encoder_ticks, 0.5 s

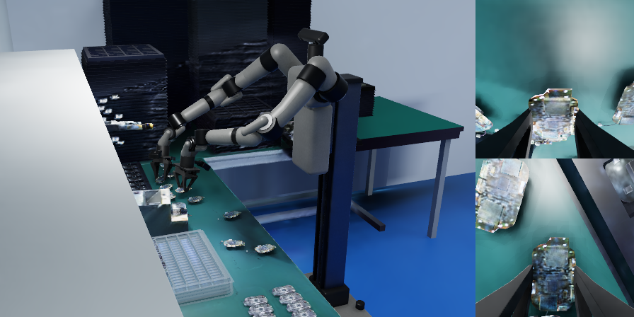R joints -44 35 -48 -56 13 20 -51, 544 -275 24, 20 35 -92, 84 -54 -2, 36. L joints -40 -3 -59 -64 -66 -13 -75, 492 -106 35, 20 7 -98, -34 94 0, 36. Camera 950 1680 829, -34 -88 -34, -93 36 0
1549,2442,1502,1416,2193,2275,1472,36,1587,2019,1379,1318,1299,1899,1192,36

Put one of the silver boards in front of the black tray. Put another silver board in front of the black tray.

1552,2430,1515,1428,2185,2260,1477,23,1599,2005,1380,1348,1281,1893,1214,24
